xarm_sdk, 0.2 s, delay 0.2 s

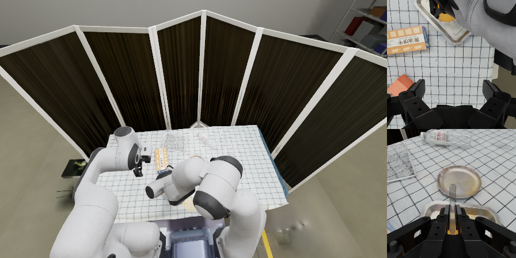R 396 44 100, 62 -47 -63, -60 -80 0, 8. L 333 255 312, -1 -1 -100, -100 -2 1, 85. Camera -95 -13 1155, 64 -3 -77, -4 -100 1
right.set_servo_cartesian([396.1, 43.8, 99.6, 179.6, -50.6, -36.5])
right.set_gripper_position(81)
left.set_servo_cartesian([332.6, 254.6, 311.6, 179.7, -0.3, -88.6])
left.set_gripper_position(849)

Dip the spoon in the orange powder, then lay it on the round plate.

right.set_servo_cartesian([424.5, 21.0, 149.5, 179.6, -48.6, -36.5])
right.set_gripper_position(0)
